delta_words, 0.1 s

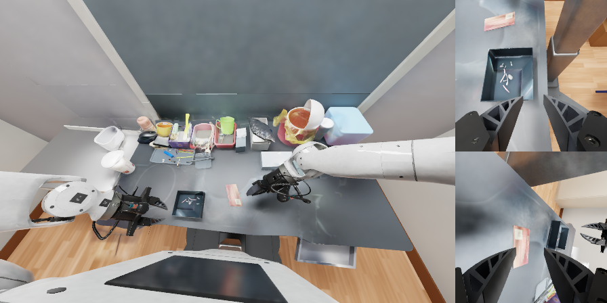R 69 543 139, -72 64 -26, -61 -77 -20, 40. L -277 532 59, 50 87 -3, -7 0 -100, 39. Camera 630, -4 84 53, 100 5 0

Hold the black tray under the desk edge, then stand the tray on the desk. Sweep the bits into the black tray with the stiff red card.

done
